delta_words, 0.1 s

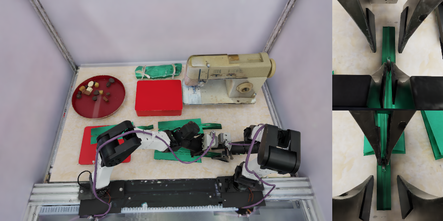R 204 925 317, -91 41 7, 8 1 100, 41. L 169 919 318, 84 54 -8, -8 -3 -100, 8. Camera 954, -2 86 51, 100 2 0

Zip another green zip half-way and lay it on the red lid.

R tipaway 0 open 2 L right 5 up 8 away 2 tipaway 1 tipright 2 close 8
